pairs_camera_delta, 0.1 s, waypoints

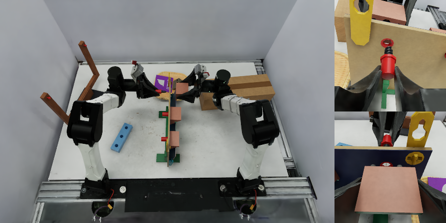R 59 -99 939, -100 -4 2, 4 -86 51, 64. L -48 -92 946, 100 3 -2, -4 72 -69, 17. Camera 959, -2 -51 -86

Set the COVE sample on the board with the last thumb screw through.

R: position x=-2 y=+2 z=-1 rotation rx=+0.0 ry=-0.2 rz=-0.9 grip=-41 | L: rotation rx=+0.4 ry=-0.3 rz=+0.2 grip=-17
